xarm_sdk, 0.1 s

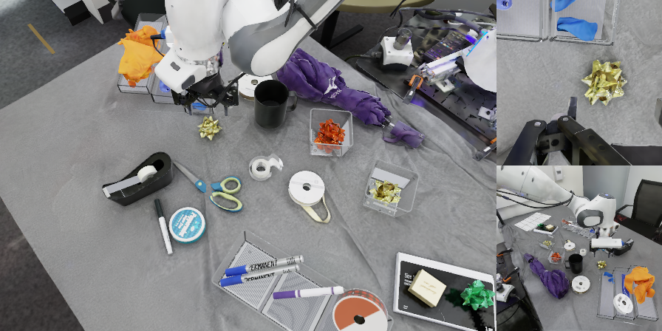R 639 -377 92, -1 -3 -100, -74 67 -1, 78. Camera 902 52 777, -31 -34 -89, -74 67 0
arm.set_servo_cartesian([638.9, -377.5, 91.9, -179.4, -1.5, -132.4])
arm.set_gripper_position(752)

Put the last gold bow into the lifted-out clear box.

arm.set_servo_cartesian([643.6, -383.4, 74.9, -180.0, -0.1, -130.9])
arm.set_gripper_position(750)
